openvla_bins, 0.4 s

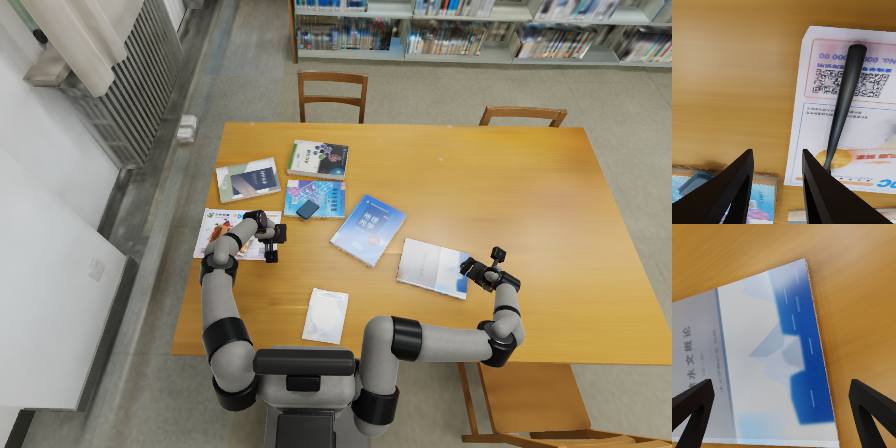R 494 171 1293, -7 -6 100, 84 54 9, 84. L -229 58 1378, 3 28 96, -100 5 2, 31. Camera 1287, 2 -52 -85

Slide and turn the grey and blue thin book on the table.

128 131 131 128 128 128 238 164 128 117 131 135 121 92
